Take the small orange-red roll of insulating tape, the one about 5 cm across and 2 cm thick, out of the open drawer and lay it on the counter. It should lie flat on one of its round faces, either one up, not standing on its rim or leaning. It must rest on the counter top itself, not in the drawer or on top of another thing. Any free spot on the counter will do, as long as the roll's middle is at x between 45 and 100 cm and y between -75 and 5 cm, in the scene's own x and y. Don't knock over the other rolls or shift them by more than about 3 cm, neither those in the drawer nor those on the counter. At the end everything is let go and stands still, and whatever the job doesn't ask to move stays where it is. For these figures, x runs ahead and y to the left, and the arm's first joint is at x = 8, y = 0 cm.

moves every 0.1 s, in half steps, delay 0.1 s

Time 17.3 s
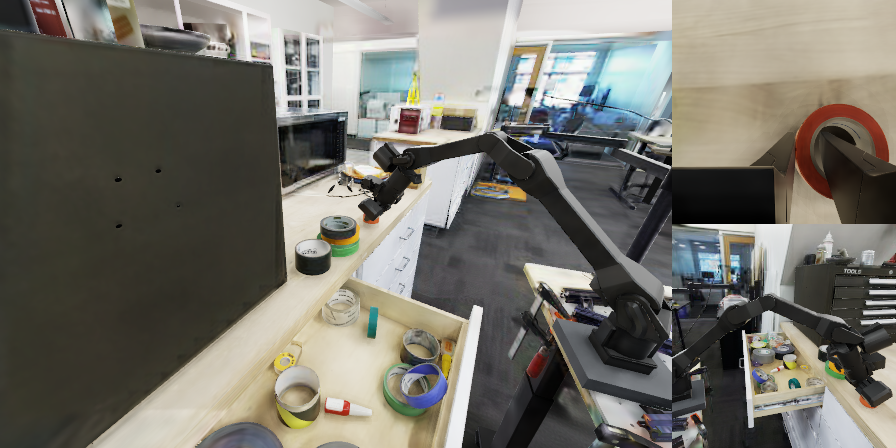C526 R525591446454585528554502584013

R500512500
R502510501
R500508500
R502510501
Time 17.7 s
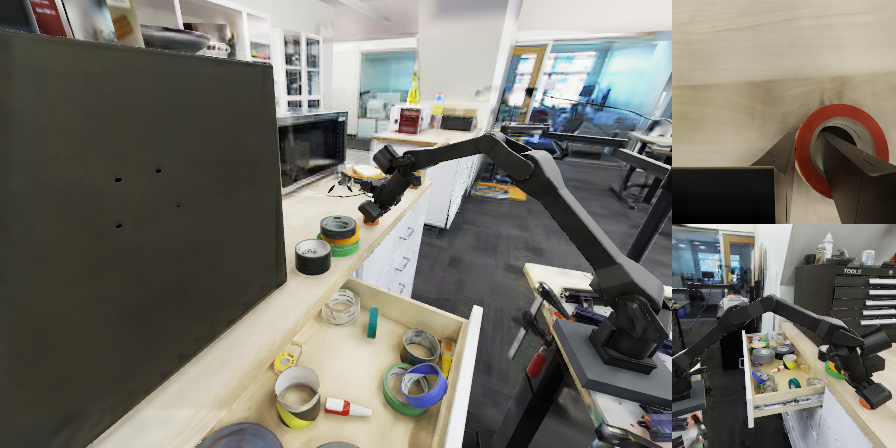C526 R526593446455585528554502584013

R501512498
R501512498
R500500500
R500500500
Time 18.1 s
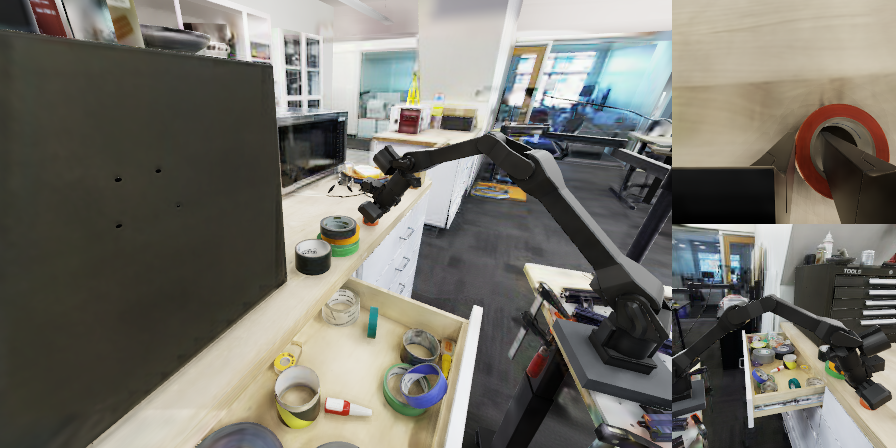C526 R525593446454584528554502584012

R501506498
R501504498
R501504498
R500504500500500500517
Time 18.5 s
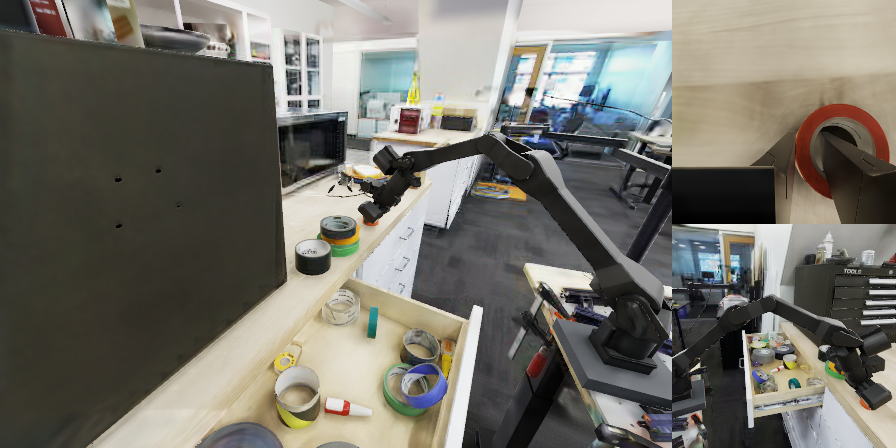C526 R525593446454584528554501584012

R502504501500500500517
R501504498500500500516
hold
R506488496
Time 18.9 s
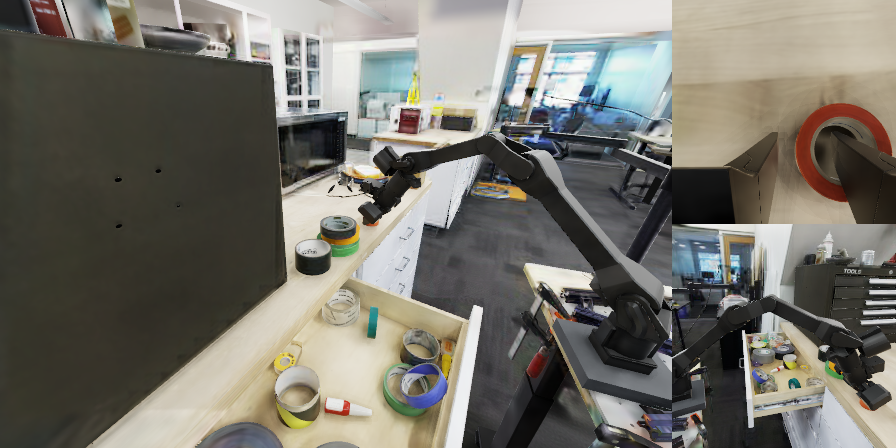C526 R526594446454584528554501584029

R511480492
R523454485
R531434478
R534420477
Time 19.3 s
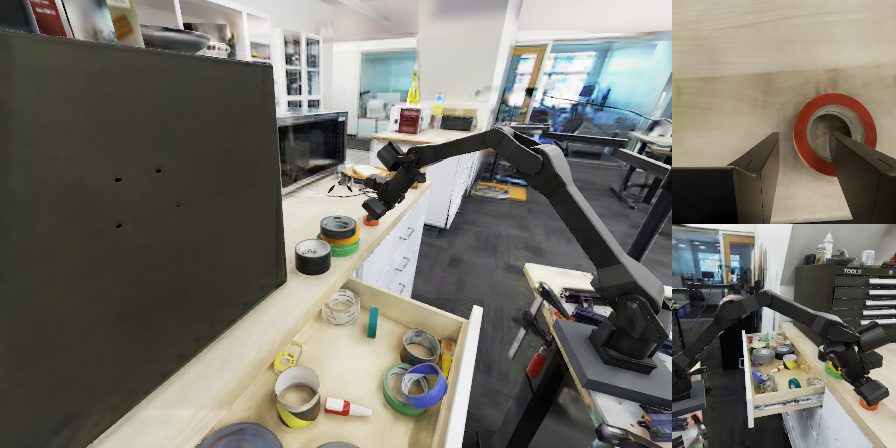C526 R530586443455585528555502584029

R531418478
R518454487
R505484494
R500500500
